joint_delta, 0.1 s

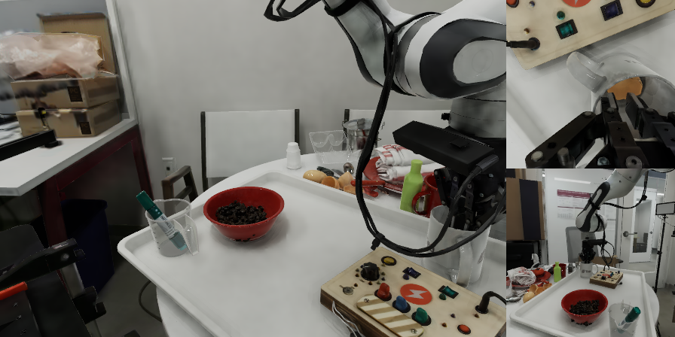R joints -5 60 -16 -79 20 137 -2, 683 -218 81, -1 1 -100, 43 90 0, 13. Camera 156 -364 403, 58 71 -39, 76 -65 -6

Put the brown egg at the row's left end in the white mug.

R502496499496499501502501
